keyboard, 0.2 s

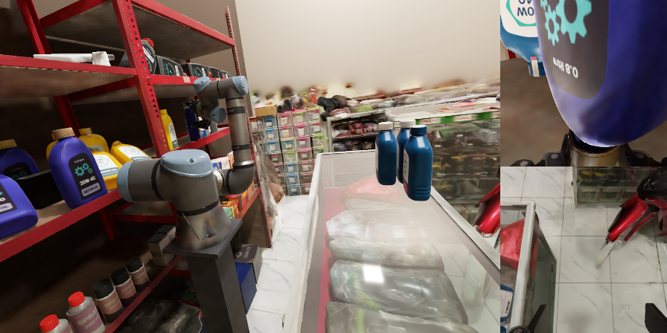R 742 -77 638, 17 88 44, 95 -2 -32, 88. L -326 -40 1259, -59 -26 77, -79 -1 -61, 44. Camera 178, -4 27 96, 99 16 0

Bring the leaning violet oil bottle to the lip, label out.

L> d5 f1 s2 e4 x40
